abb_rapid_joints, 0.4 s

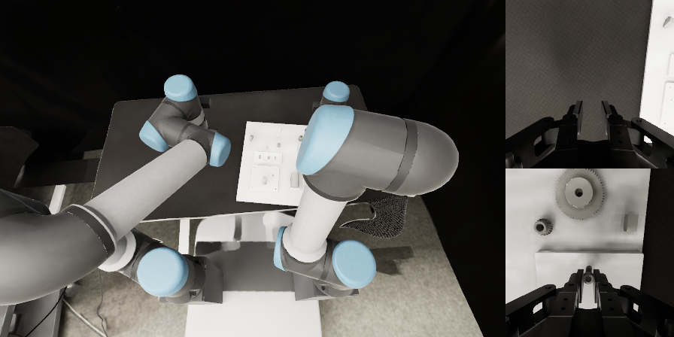R joints -197 -78 124 -137 -90 -10, 479 -263 65, 0 0 -100, -14 -99 0, 12. L joints -209 -97 125 -122 -88 -23, 429 179 181, 9 -1 -100, -9 -100 0, 23. Camera -96 3 949, 47 0 -88, -4 -100 -2
T_ROB_R: MoveAbsJ [-197.4,-77.6,124.2,-136.5,-90.2,-9.9], vmax, fine, tool0;
T_ROB_R: g_MoveTo 11.6;
T_ROB_L: MoveAbsJ [-208.6,-97.2,125.3,-122.3,-87.8,-23.4], vmax, fine, tool0;
T_ROB_L: g_MoveTo 22.7;

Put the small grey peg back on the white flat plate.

T_ROB_R: MoveAbsJ [-197.4,-77.1,124.6,-137.5,-90.2,-9.9], vmax, fine, tool0;
T_ROB_R: g_MoveTo 0.0;
T_ROB_L: g_MoveTo 22.6;
